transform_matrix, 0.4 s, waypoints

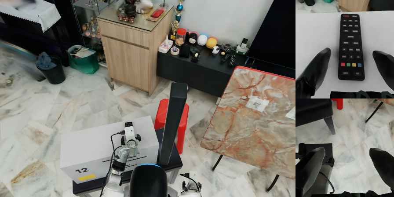R 211 -252 124, 45 -8 -89, -2 -100 8, 76. L 367 138 403, 74 19 -65, 25 -97 1, 76. Camera -144 6 1383, 63 4 -77, 8 -100 1
right matrix: 0.893 -0.025 0.450 0.211 0.014 -0.997 -0.082 -0.252 0.451 0.080 -0.889 0.124; gripper: 0.076
left matrix: 0.626 0.255 0.737 0.367 0.171 -0.967 0.189 0.138 0.761 0.008 -0.649 0.403; gripper: 0.076

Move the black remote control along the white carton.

right matrix: 0.893 -0.025 0.450 0.211 0.014 -0.996 -0.082 -0.252 0.451 0.080 -0.889 0.124
left matrix: 0.628 0.254 0.735 0.368 0.169 -0.967 0.190 0.140 0.759 0.004 -0.651 0.390; gripper: 0.073
